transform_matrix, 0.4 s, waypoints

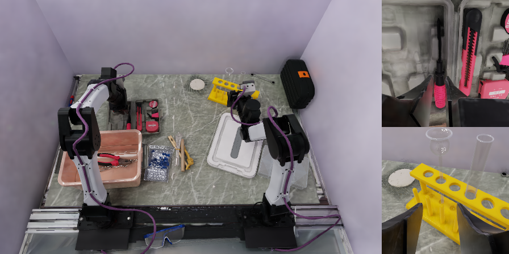R 519 -213 135, 98 18 -1, 18 -98 0, 45. L 464 283 67, 38 -12 -92, 10 -98 17, 17. Camera -166 9 965, 52 -3 -86, -2 -100 2
right matrix: 0.012 0.178 0.984 0.519 0.001 -0.984 0.178 -0.213 1.000 -0.001 -0.012 0.135; gripper: 0.045
left matrix: 0.919 0.099 0.381 0.464 0.155 -0.981 -0.117 0.283 0.362 0.166 -0.917 0.067; gripper: 0.017

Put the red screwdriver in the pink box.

right matrix: 0.013 0.178 0.984 0.519 0.002 -0.984 0.178 -0.213 1.000 -0.001 -0.013 0.136
left matrix: 0.918 0.095 0.385 0.464 0.151 -0.981 -0.118 0.283 0.366 0.167 -0.915 0.046; gripper: 0.016
